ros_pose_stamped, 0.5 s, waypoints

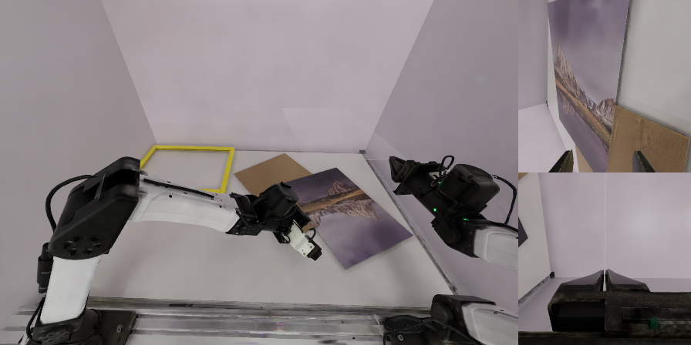R 360 -383 260, 99 12 -2, 3 -1 100, 1. L 245 -129 94, 33 -71 -63, -31 55 -78, 45. Camera -89 6 590, 76 0 -66, 2 -100 1
right_pose: {position: {x: 0.3595, y: -0.3827, z: 0.2599}, orientation: {x: 0.478, y: 0.533, z: 0.524, w: 0.462}}
right_gripper: {position: 0.0014}
left_pose: {position: {x: 0.2451, y: -0.1295, z: 0.0938}, orientation: {x: -0.216, y: 0.875, z: -0.425, w: 0.082}}
left_gripper: {position: 0.0449}

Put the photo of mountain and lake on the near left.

right_pose: {position: {x: 0.3595, y: -0.3825, z: 0.2604}, orientation: {x: 0.478, y: 0.534, z: 0.524, w: 0.461}}
right_gripper: {position: 0.0000}
left_pose: {position: {x: 0.2459, y: -0.1795, z: 0.0688}, orientation: {x: -0.202, y: 0.850, z: -0.476, w: 0.103}}
left_gripper: {position: 0.0397}
